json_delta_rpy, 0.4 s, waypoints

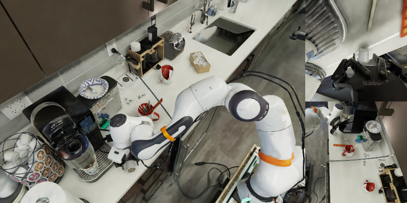R 513 359 32, -15 8 -99, -46 -89 0, 71. Camera 187 525 999, 43 -44 -79, -72 -69 -1

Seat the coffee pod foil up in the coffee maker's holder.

{"arm": {"position": {"x": -20.2, "y": 10.4, "z": 13.4}, "rotation": {"roll": -11.6, "pitch": -20.5, "yaw": 1.9}}}
